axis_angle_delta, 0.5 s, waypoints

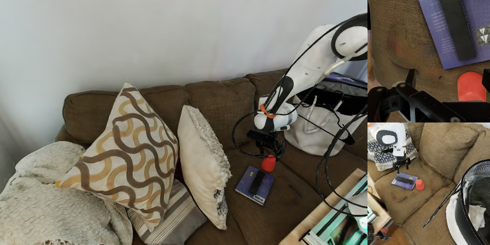R 399 -51 195, -34 -7 -94, 94 0 -34, 87. Camera 85 724 881, 68 -45 -58, -52 -85 6

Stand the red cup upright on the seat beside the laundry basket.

position: -2.2 -9.0 6.9; rotation: 0.73 -0.10 -0.67 50.4; gripper: 8.8
